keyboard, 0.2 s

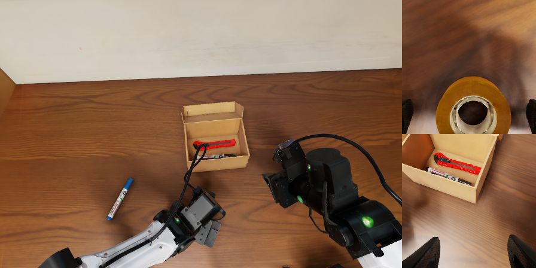R 170 589 225, -33 72 62, 88 0 47, 54. L -31 776 146, 13 95 29, 90 1 -44, 91. Camera 792, -2 87 49, 100 2 0

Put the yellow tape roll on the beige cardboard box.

R> s1 L> x3
